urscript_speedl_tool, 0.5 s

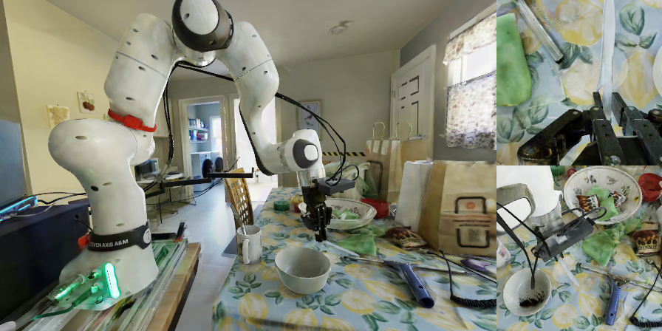R 220 301 616, 10 99 -14, -82 0 -58, 18. Camera 377, 0 9 100, 100 5 0

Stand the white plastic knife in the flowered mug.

speedl(in_tool([-0.010, 0.026, -0.077, -0.08, -0.21, -0.13]), a=5)
rq_move(255)
